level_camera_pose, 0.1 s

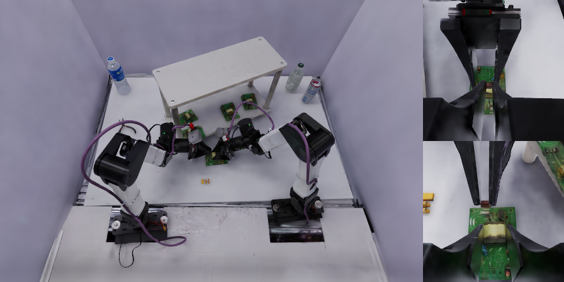R 27 906 466, -92 37 -10, -10 1 99, 28. L 2 852 455, 98 18 10, 11 -2 -99, 7. Camera 941, 1 86 51, 100 -1 0
R507727366408537490490501599028 L500713364598518510511498401007

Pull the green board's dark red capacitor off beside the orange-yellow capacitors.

R507727366408537490490501599012 L498720356592537511514495401001
